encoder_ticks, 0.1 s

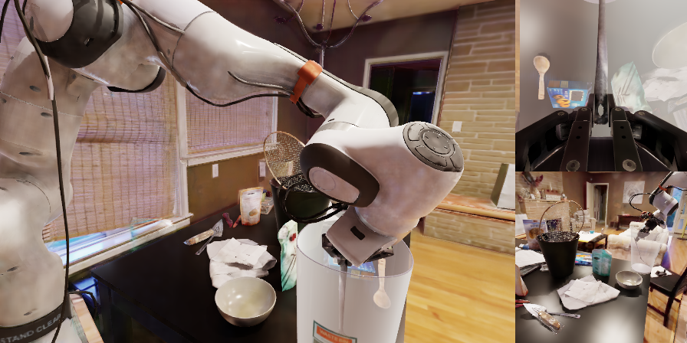R joints -33 21 -23 -106 50 108 64, 479 -394 243, 47 44 -77, -63 77 6, 17. Camera -6 -596 531, 71 68 -20, 70 -72 2
1675,2288,1784,842,2615,3282,2778,17

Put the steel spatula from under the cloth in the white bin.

1681,2275,1785,822,2630,3307,2776,33
